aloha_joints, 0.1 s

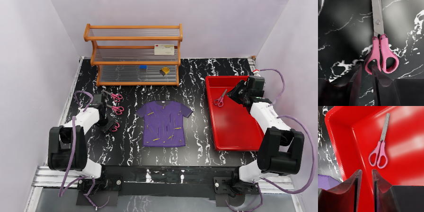R joints -6 88 57 -9 -9 28, 419 -314 130, 77 6 -64, -30 -85 -44, 17. L joints 2 88 47 -37 -7 -52, 264 305 20, 21 12 -97, 81 -58 10, 17. Camera -142 32 947, 51 2 -86, 2 -100 -1
[0.033, 1.531, 0.813, -0.653, -0.119, -0.908, 0.19, -0.108, 1.537, 0.988, -0.152, -0.154, 0.497, 0.20]

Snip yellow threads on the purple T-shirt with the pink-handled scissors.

[0.033, 1.568, 0.817, -0.655, -0.119, -0.908, 0.20, -0.108, 1.537, 0.988, -0.152, -0.154, 0.497, 0.19]
